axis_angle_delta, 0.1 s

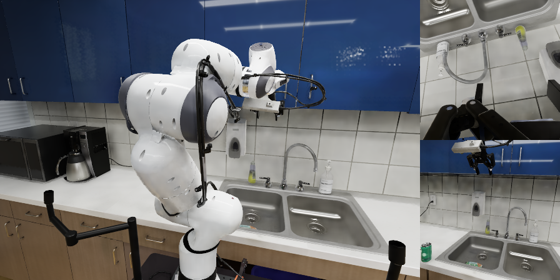R 470 -166 730, 65 -9 -76, 20 98 6, 76. Camera -513 -185 878, 93 27 -25, 27 -96 0

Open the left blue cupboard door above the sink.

position: 3.8 -3.3 8.0; rotation: -0.36 -0.93 0.03 11.9; gripper: 6.1
